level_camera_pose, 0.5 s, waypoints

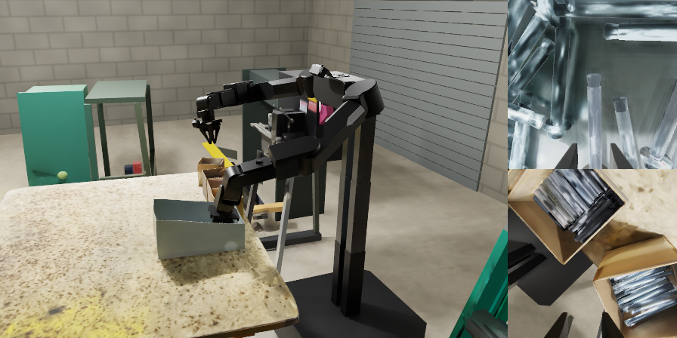R -183 590 1976, 16 96 -22, -84 25 48, 21. L -127 774 1465, -28 96 7, 93 25 27, 20. Camera 817, 0 34 94, 100 0 0
R454648744516596478416525548021 L468694616472596507593525527020

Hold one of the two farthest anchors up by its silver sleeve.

R454648744516596478416525548022 L469695617472596508593525527019
